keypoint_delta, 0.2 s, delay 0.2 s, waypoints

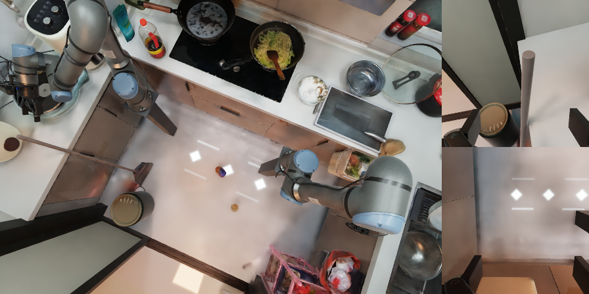R 737 1260 -175, 0 100 0, -92 0 39, 88. L -895 958 285, -26 54 -80, -87 23 44, 87. Camera 2030, 0 99 15, 100 0 0

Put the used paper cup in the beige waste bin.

R418595418500501500501501502 L500500500496502502504498498
